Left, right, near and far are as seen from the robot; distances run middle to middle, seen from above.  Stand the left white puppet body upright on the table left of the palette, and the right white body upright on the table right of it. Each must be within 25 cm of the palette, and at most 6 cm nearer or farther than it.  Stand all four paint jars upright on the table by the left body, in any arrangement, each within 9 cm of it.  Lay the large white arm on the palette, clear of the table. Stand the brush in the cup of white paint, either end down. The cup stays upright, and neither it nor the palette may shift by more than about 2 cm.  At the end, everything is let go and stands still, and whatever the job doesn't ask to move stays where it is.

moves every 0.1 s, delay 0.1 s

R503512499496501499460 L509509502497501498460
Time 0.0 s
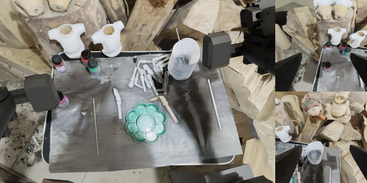C571 R548600319481563576597501523086 L439603291482565574597502523085

R505525498491501498460 L517519503494502496460
R509544496484502496460 L531534506489503493462
R512556495479503495474 L538543508486503492483
R514563494477504495500 L544548509484503492500
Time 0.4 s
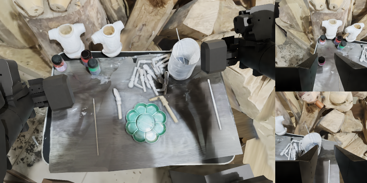C571 R551616318487577562598501520025 L450615293490575565598496519032

R514564494477504495500 L544549508483503493500
R513565494476504495500 L545549508482502495500
R513565493476504496500 L545549508482502497500
R512562494479504497500 L544548508483501499500
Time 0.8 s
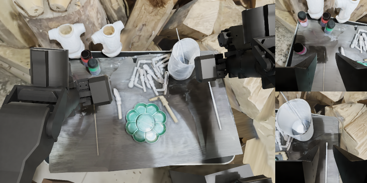C571 R557642315495594535599500514025 L468635296497589545598494518032

R511559495481503497500 L544547508484501500500
R507544497489502498500 L540547508486500501500
R503532498495501499500 L537548508487499501500
R501515500 L523538505491499501500
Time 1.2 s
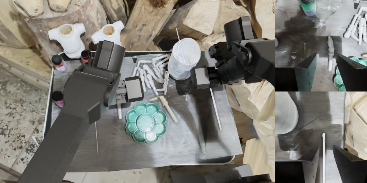C571 R560661313499598518599499511025 L486656299496597524598499518032

R500505500 L512529503496499501500
L503514501
L500506500
hold
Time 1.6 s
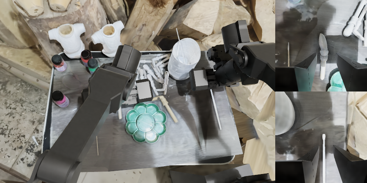C571 R560662313499598517599499511025 L487662299495597522598501518032

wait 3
R500502500499500500500 L500501500
R499503500498499500500 L500503500
R499505499 L499504500
R500505499 L499504500
